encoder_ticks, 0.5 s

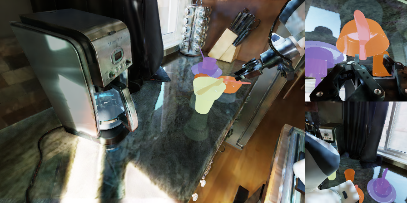R joints -2 -20 -42 -160 65 151 -122, 374 -221 89, 65 23 -73, -34 94 0, 47. Camera 256 535 420, 52 -60 -61, -75 -66 1
2025,1826,1572,232,2793,3762,656,47

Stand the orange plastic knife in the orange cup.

2082,1944,1534,281,2911,3726,556,47
